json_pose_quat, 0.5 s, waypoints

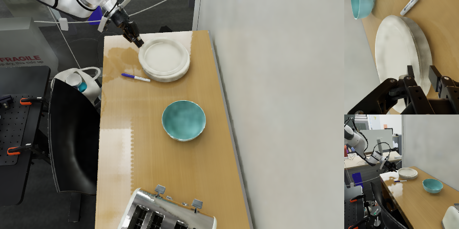R 604 379 62, 57 -64 -52, -38 35 -85, 30. Camera 692 -448 930, 4 46 -89, 100 -7 1
{"arm": {"position": [0.604, 0.379, 0.062], "rotation": [0.162, -0.331, 0.806, -0.463], "gripper": 0.030}}

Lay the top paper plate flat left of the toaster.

{"arm": {"position": [0.616, 0.402, 0.065], "rotation": [0.200, -0.329, 0.790, -0.478]}}
